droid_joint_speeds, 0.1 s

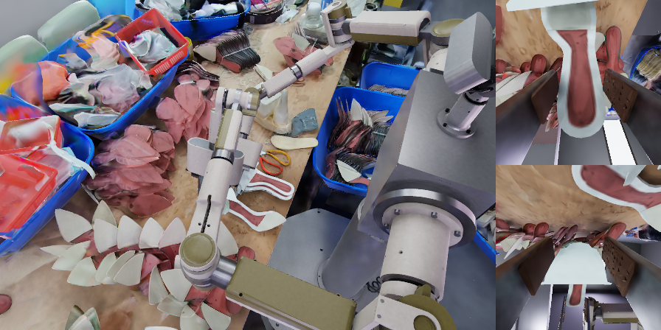R joints -25 68 -72 -42 -41 -90, 486 23 103, -8 89 -45, -99 -13 -9, 54. L joints 0 89 -76 -86 115 14, 463 156 240, -4 42 -91, -100 -3 3, 52. Camera 175 547 1073, 24 -53 -81, -91 -41 0

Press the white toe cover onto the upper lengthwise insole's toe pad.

[0.00, 0.03, 0.02, -0.01, 0.01, 0.01, 0.62, 0.00, 0.00, 0.00, 0.00, 0.00, 0.00, 0.70]
